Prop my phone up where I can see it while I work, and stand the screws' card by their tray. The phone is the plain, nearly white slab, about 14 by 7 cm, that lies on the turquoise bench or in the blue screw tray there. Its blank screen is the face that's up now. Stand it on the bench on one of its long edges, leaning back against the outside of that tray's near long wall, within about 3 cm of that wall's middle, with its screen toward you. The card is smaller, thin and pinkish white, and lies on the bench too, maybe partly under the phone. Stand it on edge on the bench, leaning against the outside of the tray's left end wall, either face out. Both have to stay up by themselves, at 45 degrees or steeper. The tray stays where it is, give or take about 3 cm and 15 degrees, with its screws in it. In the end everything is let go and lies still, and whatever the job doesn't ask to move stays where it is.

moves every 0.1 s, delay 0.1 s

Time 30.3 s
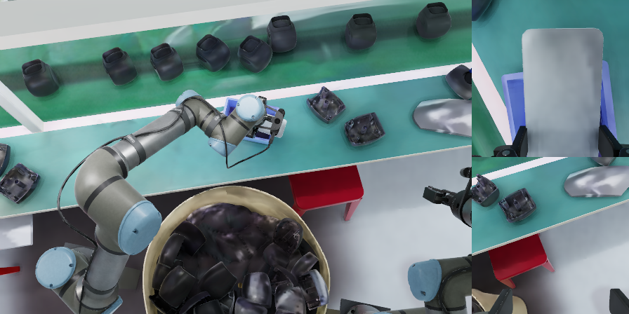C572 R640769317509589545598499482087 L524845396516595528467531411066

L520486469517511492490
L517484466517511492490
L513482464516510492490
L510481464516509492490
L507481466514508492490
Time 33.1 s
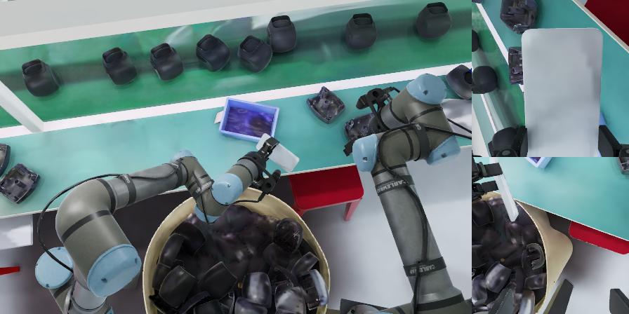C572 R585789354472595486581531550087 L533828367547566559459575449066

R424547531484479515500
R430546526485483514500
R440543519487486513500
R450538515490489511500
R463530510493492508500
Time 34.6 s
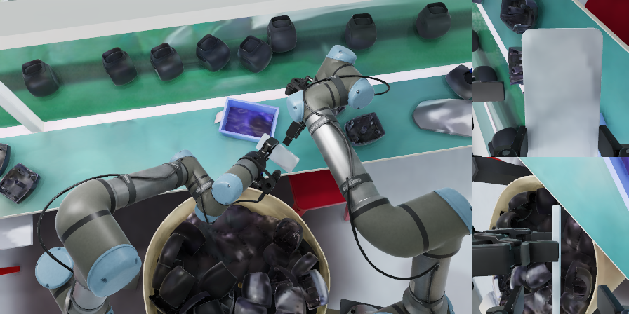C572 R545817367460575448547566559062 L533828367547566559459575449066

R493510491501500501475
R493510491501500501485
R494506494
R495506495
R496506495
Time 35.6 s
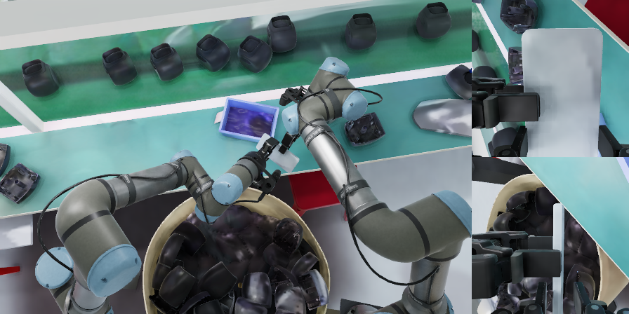C572 R541823363459575448547566559020 L533828367547566559459575449066

R500499499500500500487
R500499500500500500490
R500499500500500500490
R500499500500500500490 L499500499500500500518
L499499499500500500518
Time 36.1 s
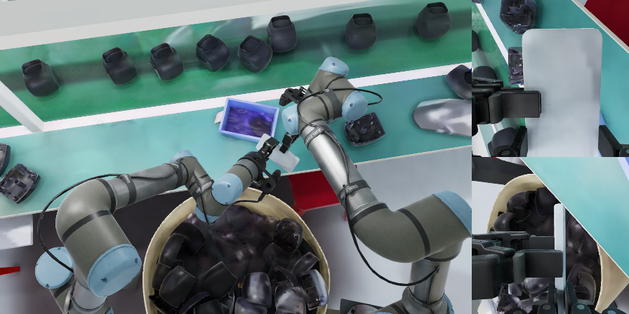C572 R541823363459575448547566559010 L533828367547566559459575449066

L499499499500500500518
L499498499500500500510
L497496496
L495493494
R501498501 L493491492
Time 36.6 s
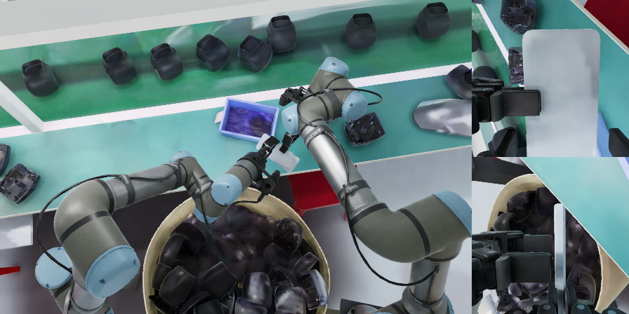C572 R541823363459575448547566559010 L533828366547566559459575449084

R502496502 L493491492
R502495503 L493492492
R502496503 L494492493
R502497503 L495493494
R502499503 L495494494
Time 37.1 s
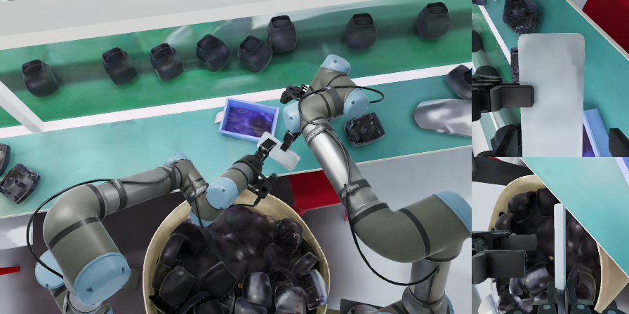C572 R542821364459575449547566559010 L530824362547566559459575449084

R502501502 L497497496
R507491508 L493491491
R512481514 L489485487
R510484513 L490487488
R504496505 L496495495
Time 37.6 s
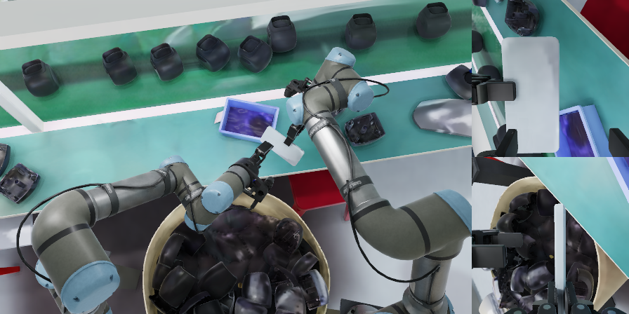C572 R545816367459575449547566559010 L527819359547566559459575449084

R500504500
R500503500
R500503500
R500503500
R500502500
hold
R494508502503497498490
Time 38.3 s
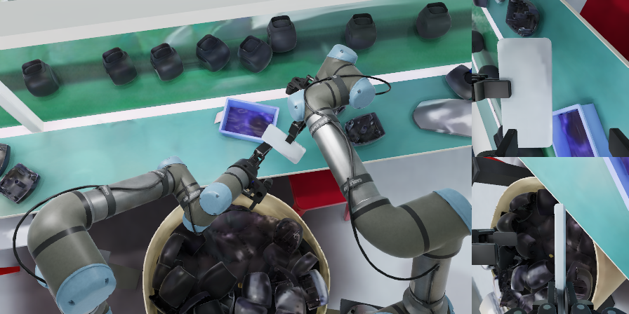C572 R545815368459575449547566559010 L526819358547566559459575449084

R479524507510488494490
R458543515519478489490
R439554524527471486490
R430552528530471487490
R432541526527475489490
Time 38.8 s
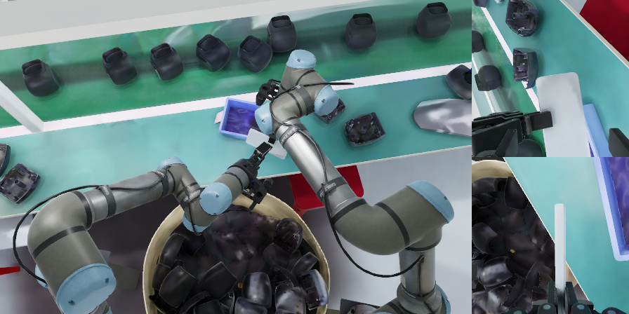C572 R529831374483591462534542584010 L526819358547566559459575448084

R451525518519484493490
R475511509509492497490
R494502502502498499490
hold
hold
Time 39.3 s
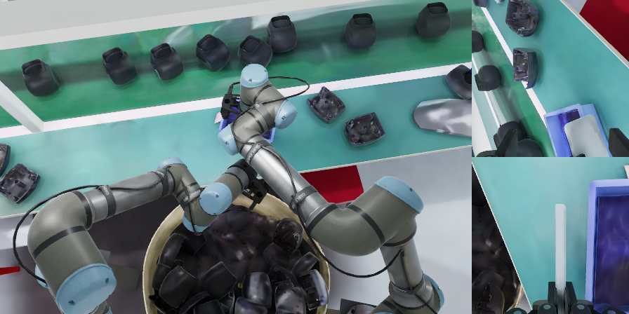C572 R514839379496598480519520596010 L526819358547566559459575448084

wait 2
R500504500 L495501497
R500508500 L490502493
R500510500 L488502491
R500510500 L488500491
R500510500 L488500491
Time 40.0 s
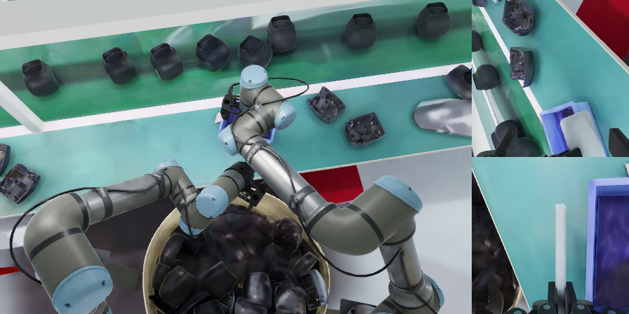C572 R513842380496598480519520596010 L523820356547566559459575448084

R500511500 L487501490
R500512500 L487501490
R500512500 L487501490
R500512500 L486501490
R500509500 L490501492
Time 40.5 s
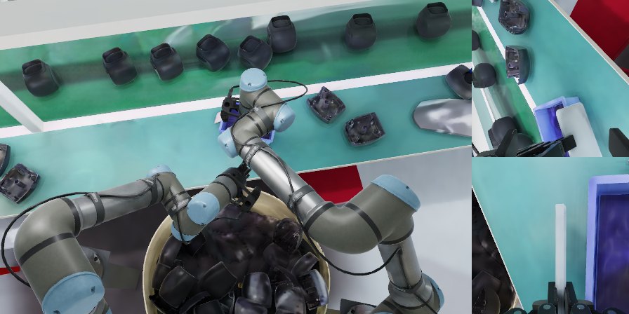C572 R513846380496598480519520596010 L518821351547566559459575448084

R500508500 L489500492
R500508499 L489500492
R501509499 L486501490
R501509500 L487502490
R500509500 L487501490
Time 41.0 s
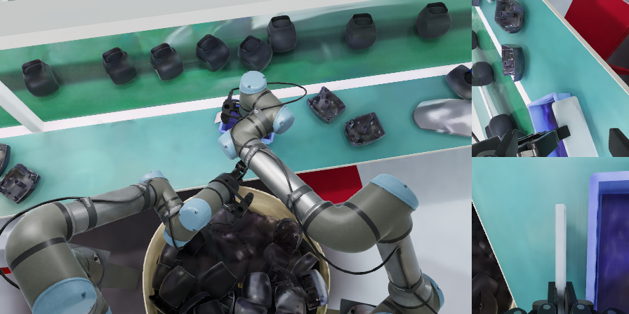C572 R513850380496598480519520596010 L513822347547566559459575448084

R500509500 L487501490
R501509500 L487501490
R501508500 L487501490
R501506500 L487501490
R501505501 L487501490
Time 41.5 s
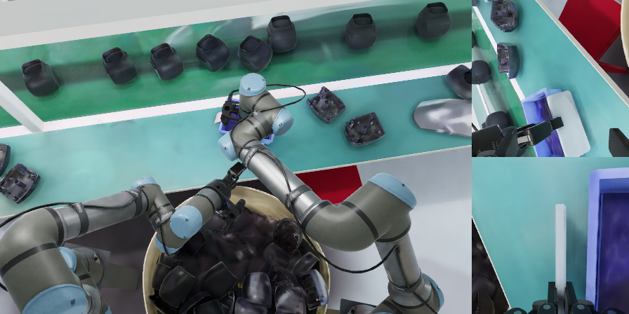C572 R513854380496598480519520596010 L507823343547566559459575448084

R501505501 L487501490
R501505501 L486501490
R501505501 L486501490
R501504500 L489501492
R501504500 L490501492
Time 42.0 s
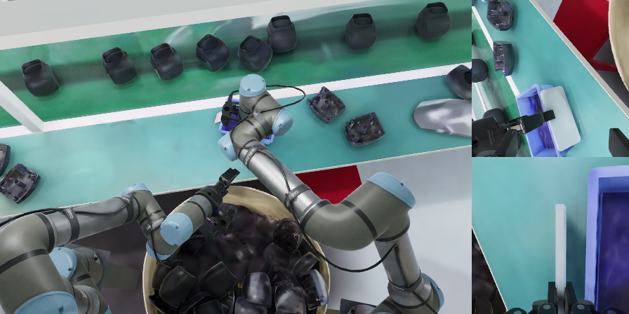C572 R513856380496598480519520596010 L501824338547566559459575448084

R501503501 L489501491
R501503501 L489501491
R501502501500500500514 L493500495
L498500498
L499499500
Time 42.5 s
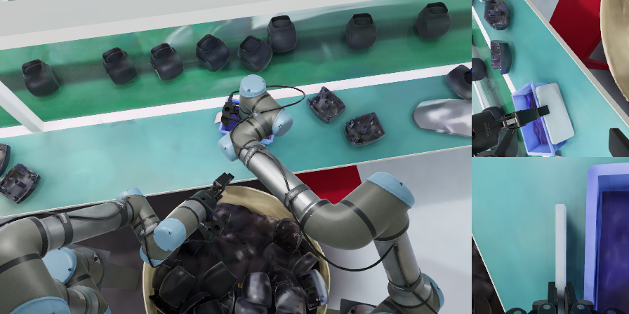C572 R513857380496598480519520596014 L497824335547566559459575448084

R501501500500500500495
R500500500 L500500500
R500500500
R500500498499500500509
R500500499499500500510
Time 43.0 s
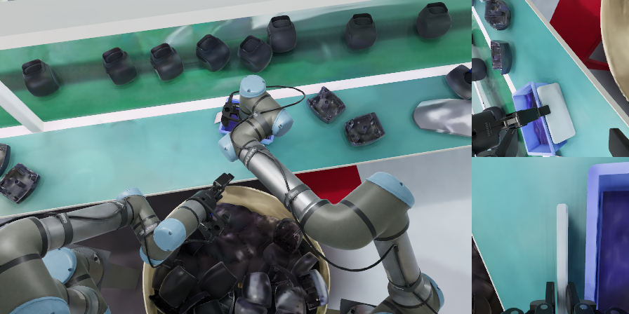C572 R513857380496598480519520596014 L497824335547566559459575449084

R500499500500500500509
hold
hold
hold
hold
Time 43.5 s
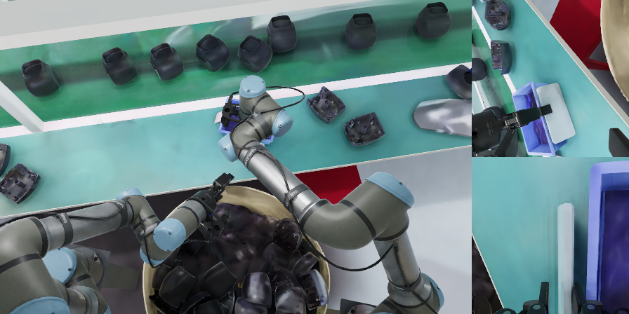C572 R513857380497598479519521596023 L497824335547566559459575449084

R500495501500500500491
R500493501500500500491
R500484503
R501479504500500500507
R501463507500500500540
R502453509500500500540
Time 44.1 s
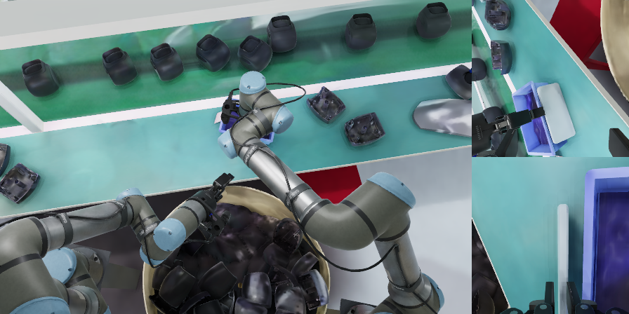C572 R514852381497598479520521596018 L497824335547566559459575449084

R501453509500500501537
R502462508500500501525
R501480504500500501512
R500490502
hold
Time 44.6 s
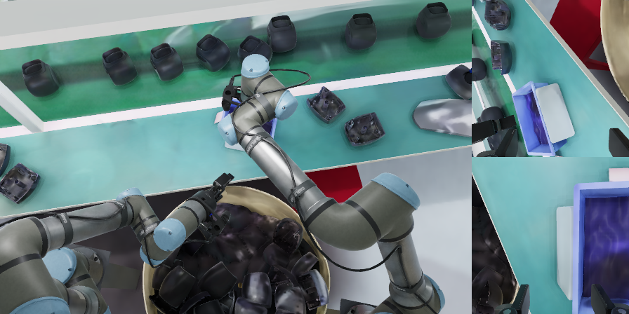C572 R514836384496598479520521596060 L497824335547566559459575449084

hold
hold
hold
hold
hold
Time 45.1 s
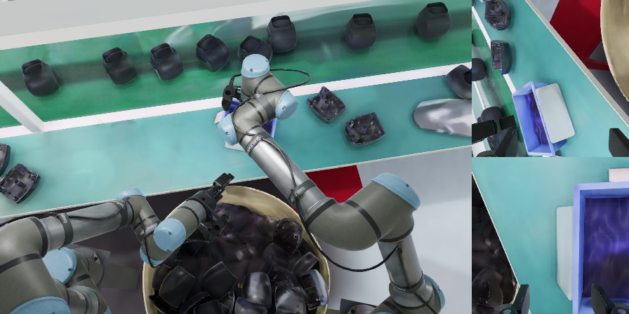C572 R514836384496598479520521596060 L497824335547566559459575449084

hold
hold
hold
hold
hold
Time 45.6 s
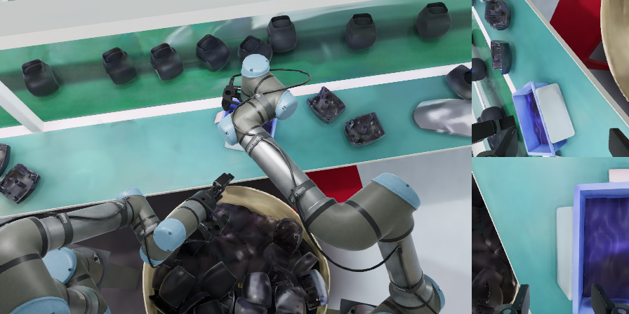C572 R514836384496598479520521596060 L497824335547566559459575449084

hold
hold
hold
hold
hold
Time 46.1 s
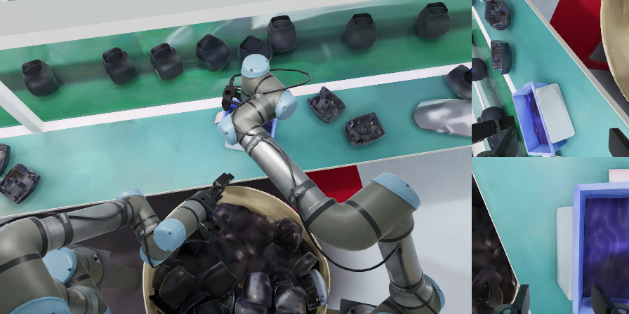C572 R514835384496598479520521596060 L497824335547566559459575449084

done
